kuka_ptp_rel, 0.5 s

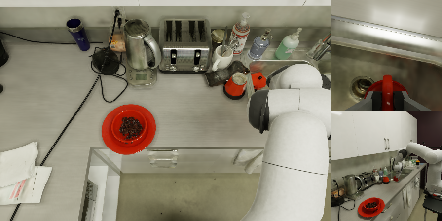R joints -11 69 -23 -84 53 148 149, 576 -358 208, 13 2 -99, -20 98 0, 12. Camera 90 212 1141, 45 1 -89, 0 -100 -1

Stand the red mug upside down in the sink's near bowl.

PTP_REL {A1 -2.30, A2 14.02, A3 -2.20, A4 17.06, A5 1.70, A6 -3.23, A7 3.14}
GRIP(0.0)
